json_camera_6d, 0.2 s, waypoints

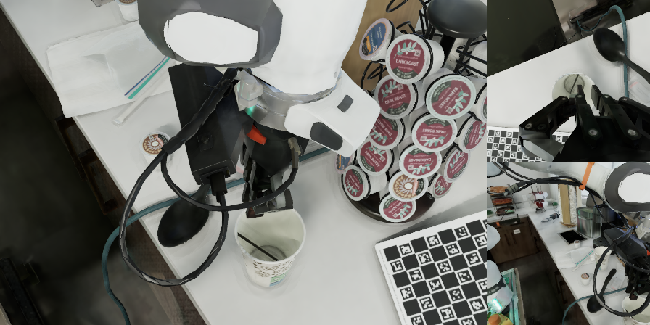R 12 47 644, -14 64 76, -22 -77 60, 19. Camera 719, -1 -56 -83
{"arm": {"position": [0.012, 0.047, 0.644], "rotation": [-0.966, 0.081, -0.245, -0.218, -0.766, 0.605], "gripper": 0.019}}

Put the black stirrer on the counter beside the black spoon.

{"arm": {"position": [0.022, 0.055, 0.638], "rotation": [-0.952, 0.104, -0.289, -0.255, -0.793, 0.554], "gripper": 0.018}}
